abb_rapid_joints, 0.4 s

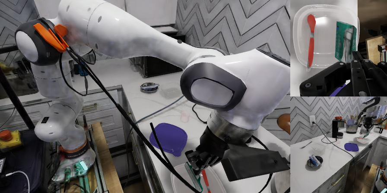R joints -27 8 -23 -101 -2 99 -128, 347 -429 169, -20 5 -98, -95 21 21, 2. Camera 120 -563 592, 35 74 -57, 90 -44 -2
MoveAbsJ [-27.4,7.7,-22.5,-101.4,-2.0,98.5,-127.9], vmax, fine, tool0;
g_MoveTo 1.8;

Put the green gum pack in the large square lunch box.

MoveAbsJ [-27.4,9.2,-22.5,-99.4,-2.5,98.0,-128.1], vmax, fine, tool0;
g_MoveTo 1.4;
